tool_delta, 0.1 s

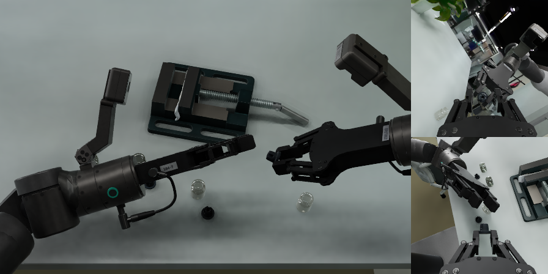R 124 606 329, -82 56 9, 28 26 92, 17. L 74 597 347, 95 -18 25, -3 -85 -52, 32. Camera 735, 4 86 51, 100 -4 0

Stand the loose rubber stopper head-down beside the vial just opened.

R502500500500501500495 L500500502500500500499
